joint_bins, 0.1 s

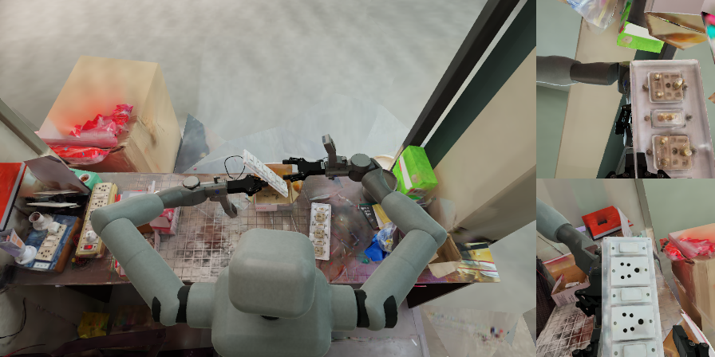R joints 75 44 -95 -68 87 -6 65, 486 -44 210, -2 100 -7, 97 0 -24, 70. L joints -88 46 126 -84 71 26 55, 438 27 193, 12 -99 5, 94 10 -31, 2. Camera -122 2 1182, 51 2 -86, 2 -100 0

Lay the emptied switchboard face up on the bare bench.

127 126 129 130 129 127 130 255 129 127 127 130 128 128 130 0
